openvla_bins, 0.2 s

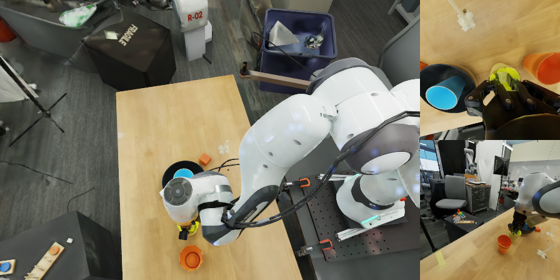R -74 293 921, 1 50 87, -14 86 -50, 28. Camera 1006, 0 -50 -86

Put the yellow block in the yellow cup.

128 128 128 128 128 128 0
